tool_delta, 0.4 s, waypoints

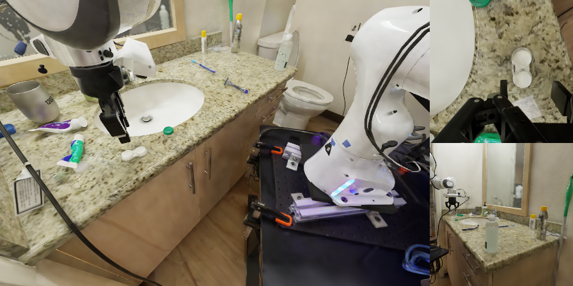R -206 285 309, 1 100 0, 37 0 -93, 54. Camera 369, 3 71 70, 100 -4 0

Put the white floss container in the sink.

R499505571500499491501
